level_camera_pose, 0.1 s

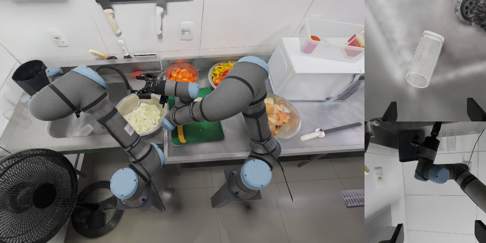R -250 661 605, -99 1 16, -16 0 -99, 88. L -724 965 613, -9 94 -33, 98 2 -21, 88. Camera 978, -1 86 51, 100 1 0
R438665401401501516484500401088 L319741403491594467598502479088

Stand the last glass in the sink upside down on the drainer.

L328763413471584453586501448088
